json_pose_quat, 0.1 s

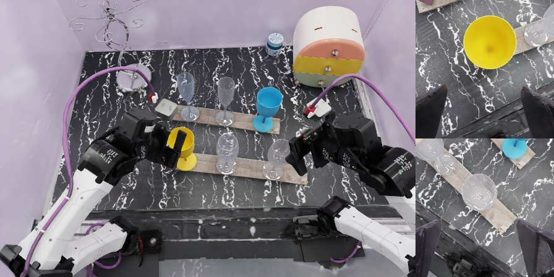R 155 -204 256, 66 41 -63, 52 -85 -1, 91. L 210 158 230, 61 -37 -70, -53 -85 -1, 91. Camera -174 47 962, 47 -1 -88, -8 -100 -3
{"right": {"position": [0.155, -0.204, 0.256], "rotation": [0.123, -0.869, -0.240, -0.415], "gripper": 0.091}, "left": {"position": [0.210, 0.158, 0.230], "rotation": [0.102, 0.887, -0.254, 0.371], "gripper": 0.091}}

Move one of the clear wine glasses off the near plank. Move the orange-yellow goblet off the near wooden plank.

{"right": {"position": [0.149, -0.203, 0.237], "rotation": [0.115, -0.876, -0.258, -0.391]}, "left": {"position": [0.208, 0.155, 0.225], "rotation": [0.111, 0.883, -0.278, 0.360]}}
